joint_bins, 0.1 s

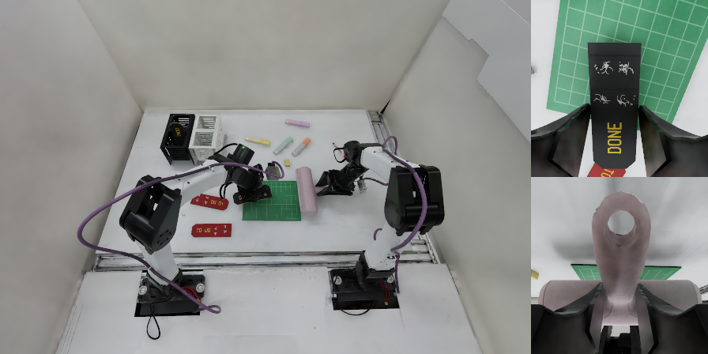R joints 0 104 66 -53 -20 90, 309 -210 57, -1 34 -94, -100 -1 0, 29. L joints -37 106 72 -32 22 39, 307 38 59, 11 -53 -84, -98 -20 0, 49. Camera -110 19 852, 52 -3 -85, -4 -100 0

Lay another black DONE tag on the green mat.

128 128 128 128 128 128 0 126 136 136 126 130 133 111
